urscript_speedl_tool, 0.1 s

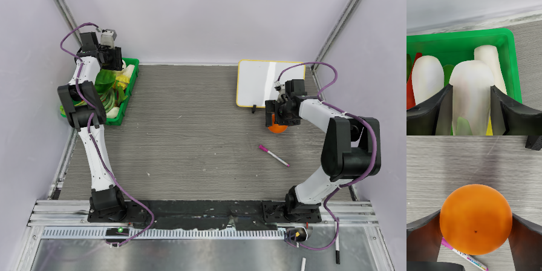R 321 775 506, -1 88 47, 100 -1 5, 77. L -387 736 800, 17 59 79, 98 -2 -20, 39. Camera 836, 1 87 50, 100 -1 0

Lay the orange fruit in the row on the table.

speedl(in_tool([-0.052, -0.273, -0.016, 0.30, -0.01, -0.49]), a=5) # right
rq_move(149) # right
speedl(in_tool([0.026, -0.047, -0.047, 0.00, 0.00, 0.00]), a=5) # left
rq_move(255) # left
